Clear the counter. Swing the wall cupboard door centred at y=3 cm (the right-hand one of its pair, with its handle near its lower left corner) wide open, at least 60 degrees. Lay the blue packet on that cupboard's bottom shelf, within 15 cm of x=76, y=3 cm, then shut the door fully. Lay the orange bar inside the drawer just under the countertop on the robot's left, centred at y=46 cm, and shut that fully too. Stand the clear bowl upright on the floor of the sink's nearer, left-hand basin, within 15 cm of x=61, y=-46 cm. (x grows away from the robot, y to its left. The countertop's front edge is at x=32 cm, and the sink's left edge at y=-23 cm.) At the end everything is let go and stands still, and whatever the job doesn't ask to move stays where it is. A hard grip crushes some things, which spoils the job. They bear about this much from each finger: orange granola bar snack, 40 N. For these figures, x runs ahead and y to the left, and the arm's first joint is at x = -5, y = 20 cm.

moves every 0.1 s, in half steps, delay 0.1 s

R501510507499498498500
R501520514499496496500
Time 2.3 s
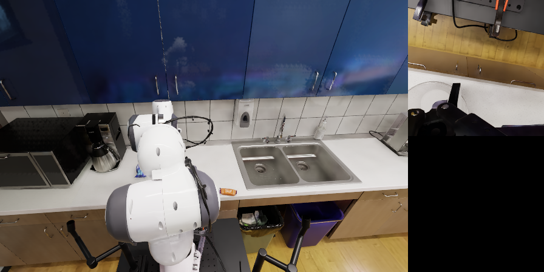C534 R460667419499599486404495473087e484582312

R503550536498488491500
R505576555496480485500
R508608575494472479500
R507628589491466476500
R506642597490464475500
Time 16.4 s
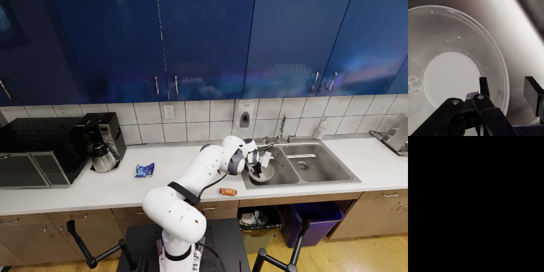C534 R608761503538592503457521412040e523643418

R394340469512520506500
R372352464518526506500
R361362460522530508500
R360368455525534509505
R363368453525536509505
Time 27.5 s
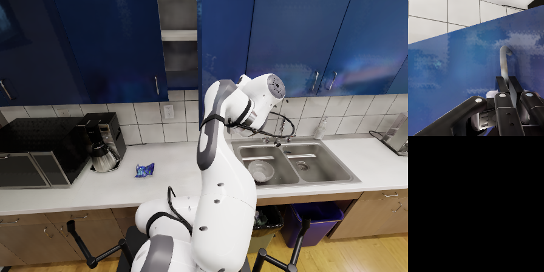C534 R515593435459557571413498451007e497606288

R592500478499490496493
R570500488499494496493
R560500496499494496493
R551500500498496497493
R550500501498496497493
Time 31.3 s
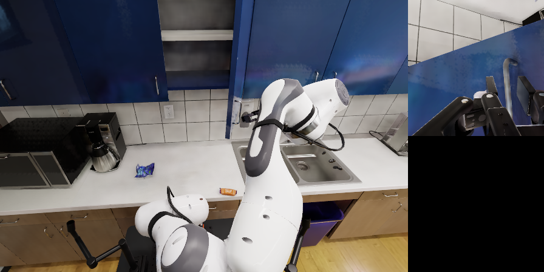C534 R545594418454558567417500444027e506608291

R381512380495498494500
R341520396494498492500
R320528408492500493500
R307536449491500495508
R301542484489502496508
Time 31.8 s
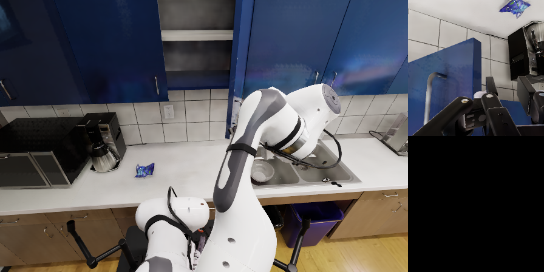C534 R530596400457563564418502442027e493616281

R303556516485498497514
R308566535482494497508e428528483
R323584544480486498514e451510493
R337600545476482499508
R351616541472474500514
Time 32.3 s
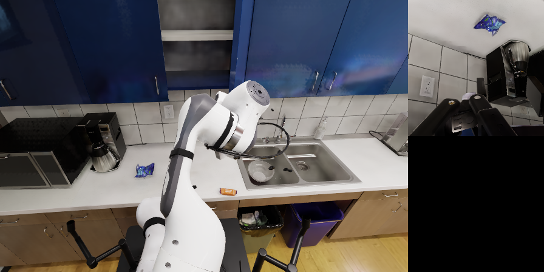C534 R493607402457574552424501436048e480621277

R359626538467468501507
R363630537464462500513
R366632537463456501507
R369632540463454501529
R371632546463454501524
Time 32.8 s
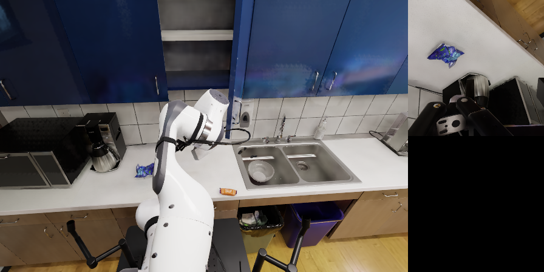C534 R470631408451584524440487421065e485614282

R375632555466456499522
R379632563466458496515
R385632574471460495506
R389632583472462494500
R395630593477464493500
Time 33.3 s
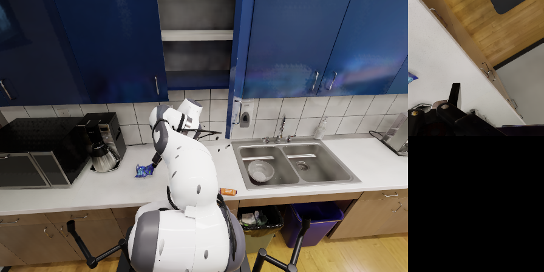C534 R451653416451587496461474411088e496594300

R398626604479466493500
R403620616484468492500
R405618624487470493500
R408618632489472493500
R410618638492472493500
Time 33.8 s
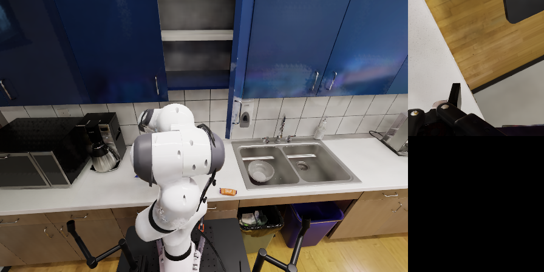C534 R433679434460588476482467407088e487573344

R414616642495474494500
R414614645498476494500
R413612648501478494500
R412610649503478495500
R411608652505478496500
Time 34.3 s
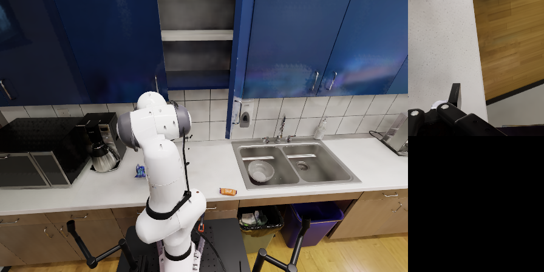C534 R422699455470590469496466406088e467575378

R411606652505480496500
R410606653504480499500
R411606652504480499500
R416598646503480500500
R423592638502482499500
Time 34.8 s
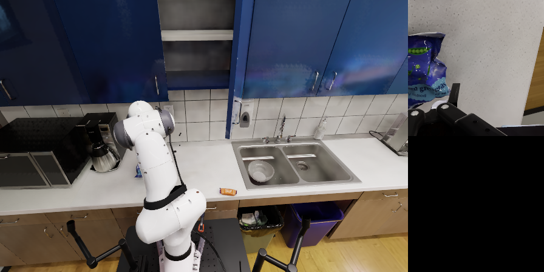C534 R407723483480593470511471405088e448597405

R436572619500484497500
R447558604499488498500
R458534579500492500500
R467516562498496501500
R478498540
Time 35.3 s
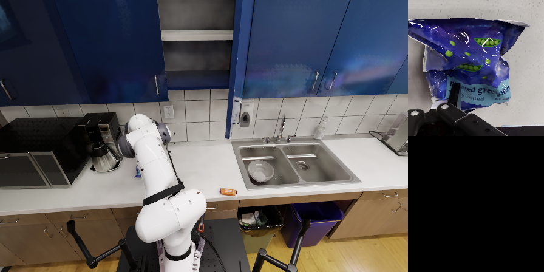C534 R399738499486594470520473406088e441619418

R484484528
R488478517
R489476512
R491476507
R492478506
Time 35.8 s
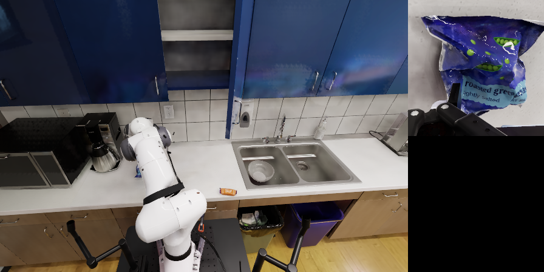C534 R397740504487594470522473406088e441626421

R494480505
R495488504
R497494500
hold
hold
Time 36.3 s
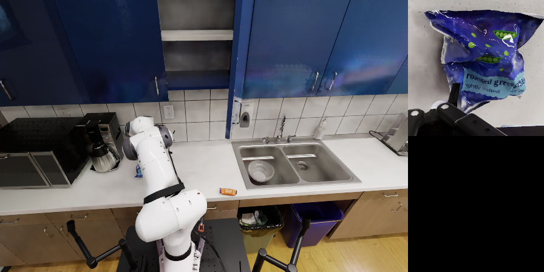C534 R396737505485594469521472406088e442626422

hold
hold
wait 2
R501528504500504500500
R500556510500510500500
R499554511500510500500
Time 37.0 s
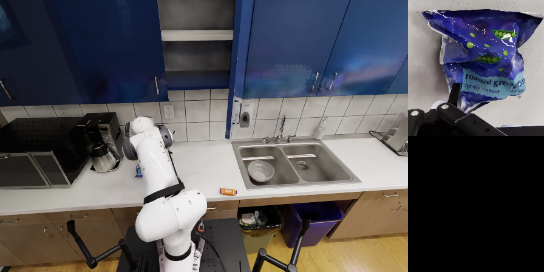C534 R396738504485594469520472406088e442626422

R495562517504508502500
R491560517505506503500
R488548517505506503500
R487544516504504505500
R487538518505504506500
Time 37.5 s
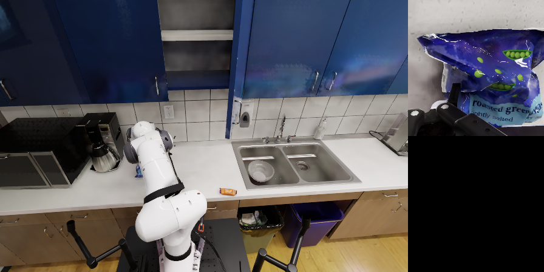C534 R397748503486594468516470406088e441632423

R488536517505504506500
R491538515504504505500
R493540511504504505500
R496542508502504503500
R495540507501504504500
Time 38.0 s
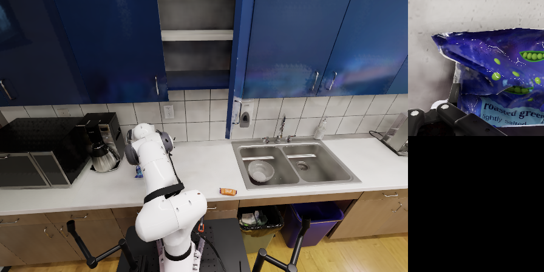C534 R396753504486594469516471406088e441636424

R493532511502504506500
R491526515504504505500
R490522516505504506500
R490522513504504505500
R490522513504504505500
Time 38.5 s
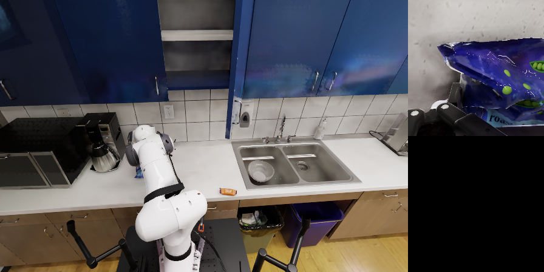C534 R397756504486594468516470406088e441638425

R490522513504504505500
R492522512504502505500
R492522512504502505500
R492522512504502505500
R492522512504502505500
R492522512504502505500
R493522511504502505460
R493522511504502505460
R492522509504502505460
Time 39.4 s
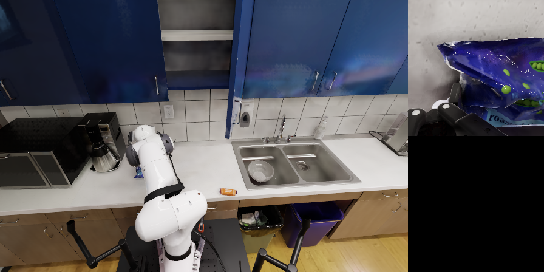C534 R397756504486594468516470406087e441638425

R493524508504504505460
R493524508504504505460
R493524508504502505460
R493524508504504505490
R493524508504504505490
R493524508504502505490
R493524508504502505490
R493524508504502505490
R493524508504502505490
R493524508504502505490
R493524508504502505490
R493524508504502505490
R493524508504502505490
R493524508504502505490
R493524508504502505490
R495510507504502505490
R497496505504502505490
R501456502504504505490
R508416497504506505490
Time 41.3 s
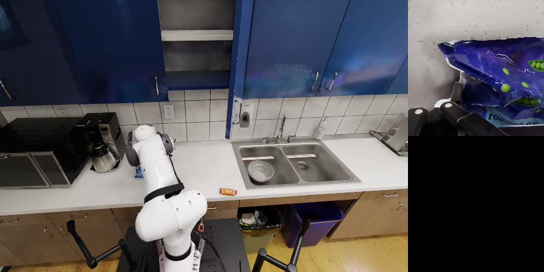C534 R397755505486594468516471406084e441639425

R533372484511520507490
R559342468513534507490
R588332450517548509490
R606334428520556512490
R617342412521562514490
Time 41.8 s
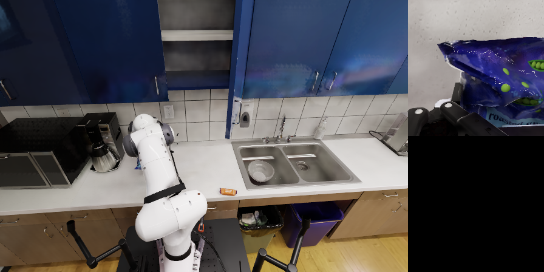C534 R403735508480596479502479402084e445618418

R623352397521564514490
R623358392521564514490
R619358395523564513490
R612354403524564514490
R606350411525564516490
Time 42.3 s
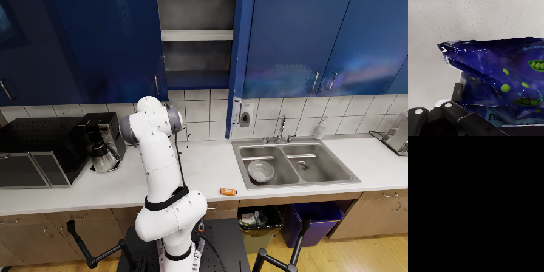C534 R422710501471596500470491405084e457589400

R598348417524562517490
R594346423524560517490
R591346431524556517490
R588346438524554517490
R586346444525552519490
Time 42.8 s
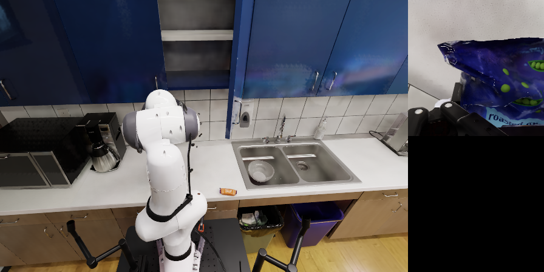C534 R440681494469591526437500423084e473573371

R587348452525552519490
R582348455525550519490
R577348462524548517490
R572348468525548516490
R568350474524546517490
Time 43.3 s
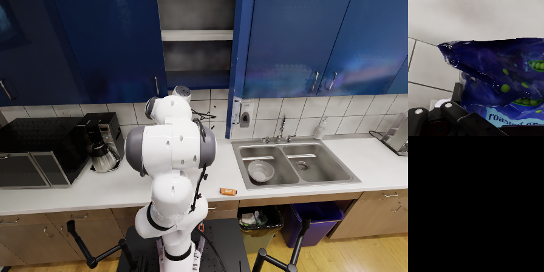C534 R457646490472582550413501450083e484572343

R567352478524544517490
R566352483524544517490
R547398485517532512490
R527446489509518505490
R512490493502508503490
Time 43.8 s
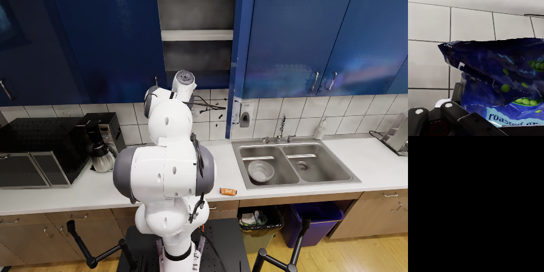C534 R468618488480571568404498474083e483575328

R508508497
R506512498
R506512498
R506512498
R505510496
